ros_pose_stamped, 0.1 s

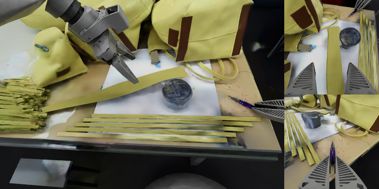R 516 -172 17, 43 65 -63, 83 -56 0, 14. L 601 258 120, 11 -41 -91, -97 -24 -1, 106. Camera 244 131 512, 53 17 -83, 12 -98 -13
right_pose: {position: {x: 0.5160, y: -0.1716, z: 0.0169}, orientation: {x: -0.796, y: -0.424, z: -0.381, w: 0.204}}
right_gripper: {position: 0.0143}
left_pose: {position: {x: 0.6015, y: 0.2578, z: 0.1201}, orientation: {x: 0.767, y: -0.604, z: 0.172, w: 0.131}}
left_gripper: {position: 0.1056}

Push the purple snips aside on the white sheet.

right_pose: {position: {x: 0.5153, y: -0.1716, z: 0.0150}, orientation: {x: -0.796, y: -0.425, z: -0.380, w: 0.204}}
right_gripper: {position: 0.0000}
left_pose: {position: {x: 0.6017, y: 0.2580, z: 0.1203}, orientation: {x: 0.767, y: -0.604, z: 0.172, w: 0.132}}
left_gripper: {position: 0.1055}
